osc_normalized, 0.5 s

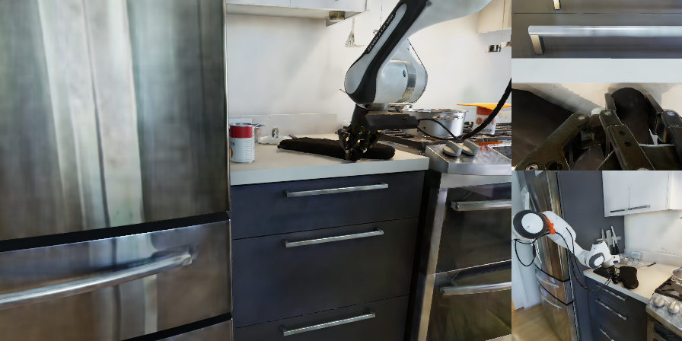R 739 -130 20, 40 -9 -91, 21 98 -1, 33. Camera 13 559 214, 87 -43 -24, -44 -90 0

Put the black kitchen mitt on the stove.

[-0.067, -0.089, 0.176, -0.461, 0.022, 0.016, 1.00]
